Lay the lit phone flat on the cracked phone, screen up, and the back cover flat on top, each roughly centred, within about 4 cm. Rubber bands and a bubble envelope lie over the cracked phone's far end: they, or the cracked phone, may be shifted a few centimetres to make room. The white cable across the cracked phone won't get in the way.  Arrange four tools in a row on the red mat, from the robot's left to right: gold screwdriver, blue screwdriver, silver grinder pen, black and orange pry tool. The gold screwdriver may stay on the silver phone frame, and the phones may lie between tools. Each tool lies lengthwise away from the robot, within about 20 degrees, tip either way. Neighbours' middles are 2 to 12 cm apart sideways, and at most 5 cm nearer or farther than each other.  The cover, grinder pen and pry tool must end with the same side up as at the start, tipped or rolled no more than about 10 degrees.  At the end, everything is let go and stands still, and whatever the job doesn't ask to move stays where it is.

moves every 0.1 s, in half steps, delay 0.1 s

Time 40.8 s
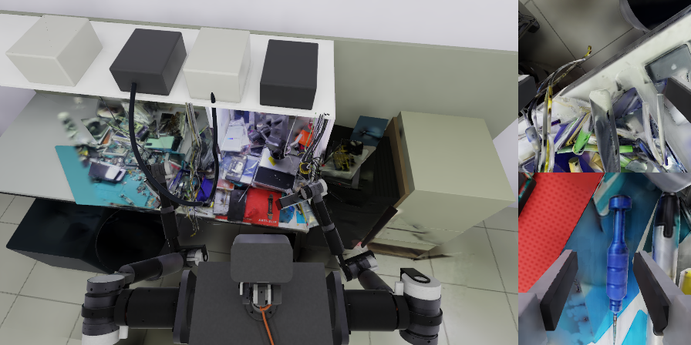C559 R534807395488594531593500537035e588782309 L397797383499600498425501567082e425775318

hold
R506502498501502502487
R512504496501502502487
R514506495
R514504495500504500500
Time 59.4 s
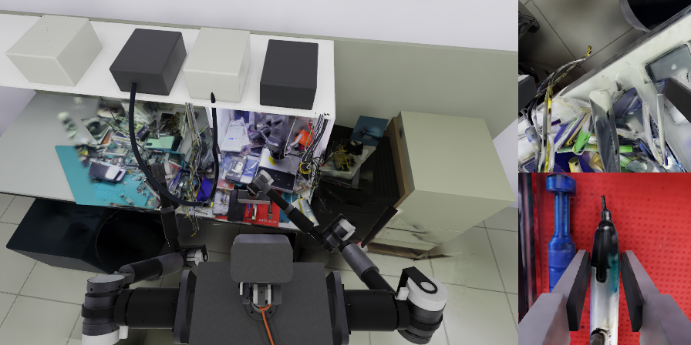C559 R495811397502596529600500494019e567761331 L397797383499600498425501567082e425775318

R498502501
R496502501
R494500499
R494500499
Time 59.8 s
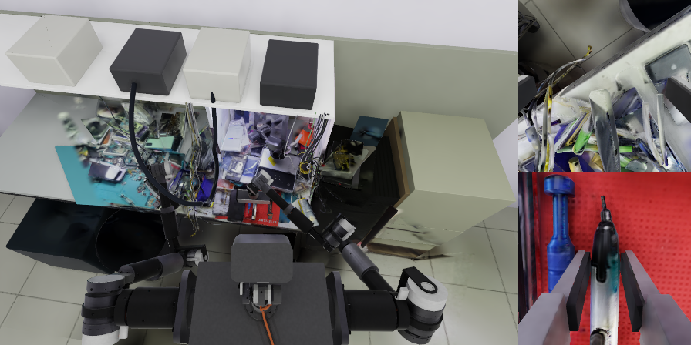C559 R495811398502596529600499494019e567761331 L397797383499600498425501567082e425775318

R496500501
R496500501e503494508
R494500499e504494509
R498500501
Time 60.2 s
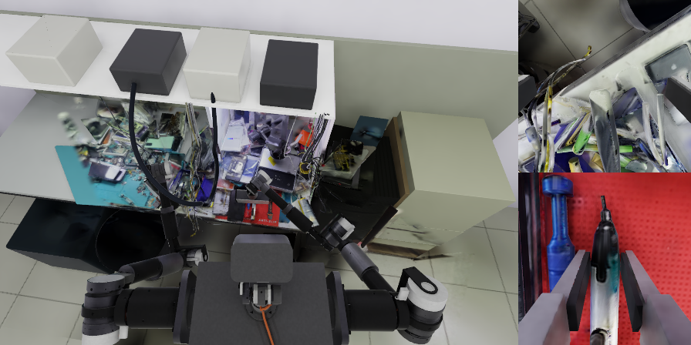C559 R493811398502596529600499494019e566760332 L397797383499600498425501567082e425775318

R498502501
hold
hold
hold
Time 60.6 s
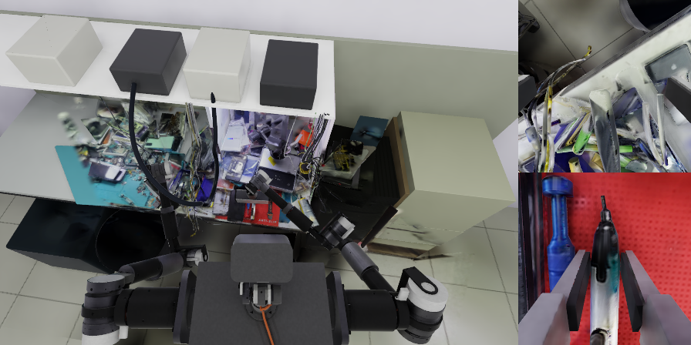C559 R493811398502596529600499494019e566760332 L397797383499600498425501567082e425775318

hold
R500502500500500500514
R500502500498500501505
hold
hold
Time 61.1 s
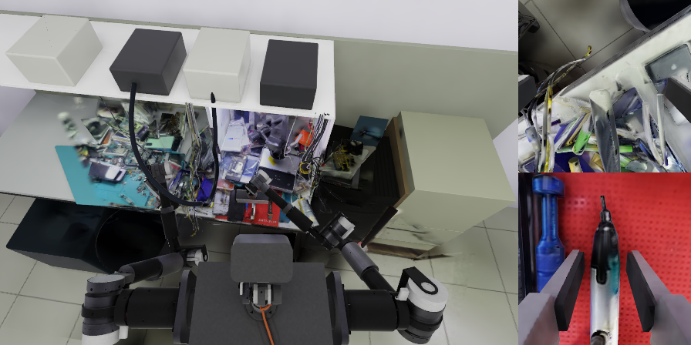C559 R493812398502596529600499494024e566760332 L397797383499600498425501567082e425775318

hold
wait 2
R501474497
R501448494
R499466496
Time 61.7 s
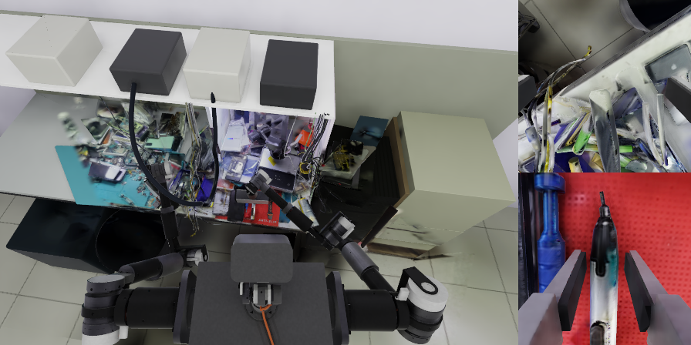C559 R493807397502596528600499495024e566759333 L397797383499600498425501567082e425775318

R500490500
hold
hold
hold
R493474490500500500540
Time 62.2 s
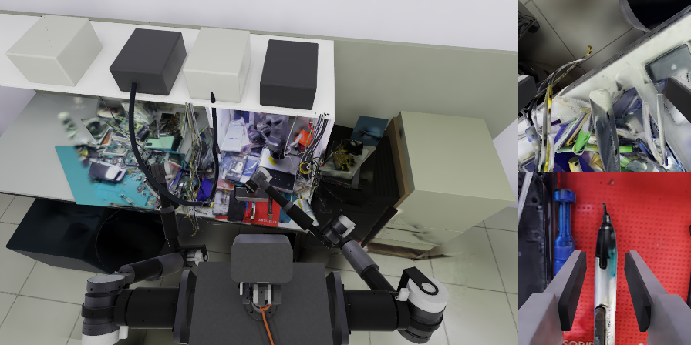C559 R493805397502596529600500495024e566758334 L397797383499600498425501567082e425775318

R489448481500500500540
R485440479503500501534
R487440477503500501518
R491466487
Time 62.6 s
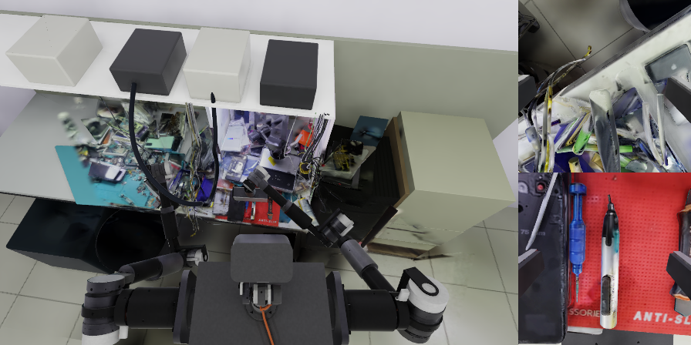C559 R491795392502596529600499495082e564756335 L397797383499600498425501567082e425775318

R496490498
hold
hold
hold
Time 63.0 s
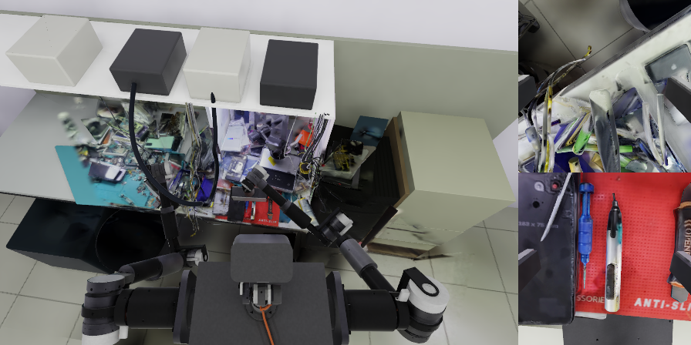C559 R490793392502596529600500495082e563755335 L397797383499600498425501567082e425775318

hold
hold
hold
hold
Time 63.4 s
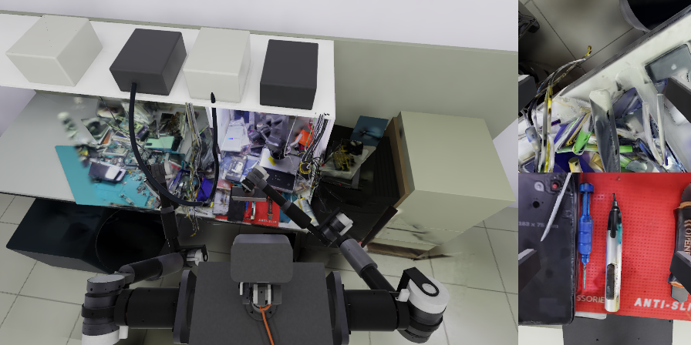C559 R490793392502596529600500495082e563755335 L397797383499600498425501567082e425775318

hold
hold
hold
hold
